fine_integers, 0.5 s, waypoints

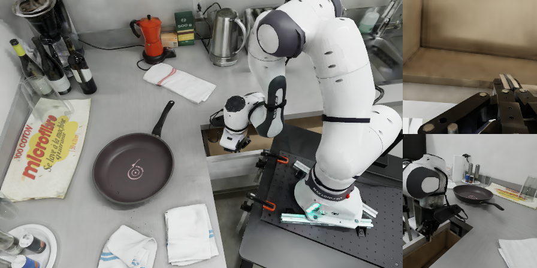R 317 -157 -56, -10 -9 -99, -77 -62 14, 0. Camera 220 507 976, 22 -55 -81, -93 -38 0
31735,-15690,-5603,27153,-13083,-827,0

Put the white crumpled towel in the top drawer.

32966,-15855,-2705,26452,-14412,-722,0
